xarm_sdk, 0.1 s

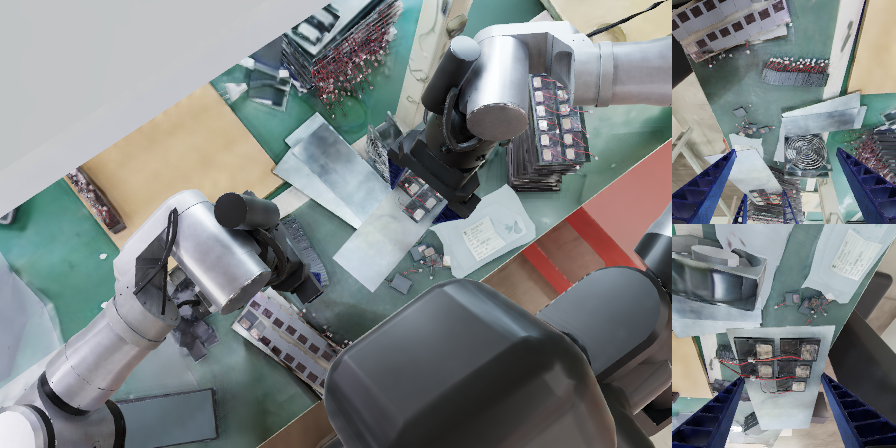R 267 -214 192, -5 26 -96, -97 -23 -1, 79. L 313 -24 222, 0 -26 -97, 100 0 0, 102. Camera 148 22 1119, 17 -12 -98, -59 -81 0
right.set_servo_cartesian([267.4, -214.4, 192.2, -179.5, 15.5, -76.8])
right.set_gripper_position(651)
left.set_servo_cartesian([312.5, -23.6, 222.1, 179.9, 14.9, 90.1])
left.set_gripper_position(842)

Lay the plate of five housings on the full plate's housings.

right.set_servo_cartesian([257.6, -247.7, 196.3, -179.5, 15.6, -74.3])
right.set_gripper_position(565)
left.set_servo_cartesian([313.4, -19.4, 224.3, 179.9, 14.9, 90.0])
left.set_gripper_position(848)
